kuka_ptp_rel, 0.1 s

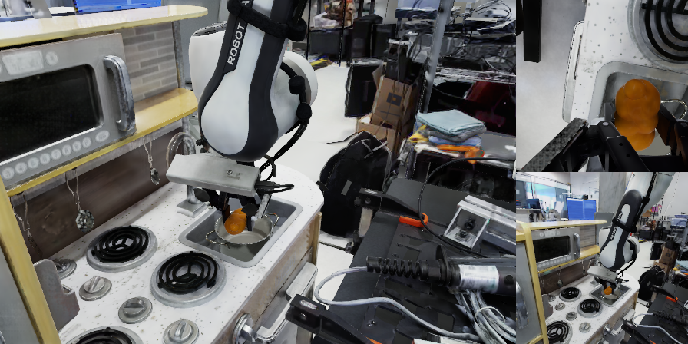R joints 8 46 -12 -118 0 163 78, 567 -58 84, 1 -13 -99, 98 21 -2, 40. Camera 238 412 488, 46 -75 -47, -85 -52 0

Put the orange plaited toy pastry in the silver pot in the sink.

PTP_REL {A1 -1.36, A2 1.23, A3 0.21, A4 1.72, A5 0.04, A6 -0.26, A7 -0.98}
GRIP(0.0)
